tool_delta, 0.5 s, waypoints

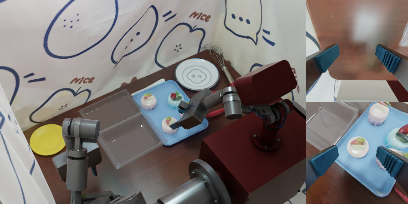R 97 1188 905, -53 81 25, 42 0 91, 74. L -240 1185 644, 1 100 0, 84 -1 54, 74. Camera 1274, 0 77 64, 100 0 0

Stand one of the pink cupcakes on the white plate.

R490499559500499500500
